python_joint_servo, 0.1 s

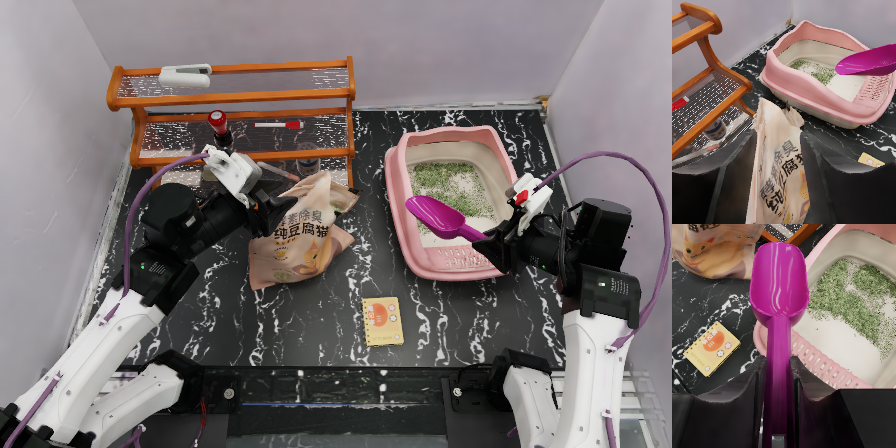R joints -16 43 53 -52 -53 -33, 207 -237 252, 65 64 -40, 70 -72 0, 20. L joints -27 51 49 -1 23 4, 262 102 321, 65 -75 -4, -76 -65 -5, 38. Camera -166 10 934, 51 1 -86, 0 -100 -1
right.servo_j([-0.275, 0.743, 0.928, -0.901, -0.929, -0.580])
right.gripper.move(0.020)
left.servo_j([-0.466, 0.893, 0.858, -0.016, 0.395, 0.066])
left.gripper.move(0.038)

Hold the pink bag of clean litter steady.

right.gripper.move(0.000)
left.servo_j([-0.490, 1.028, 1.064, -0.287, 0.329, 0.133])
left.gripper.move(0.039)
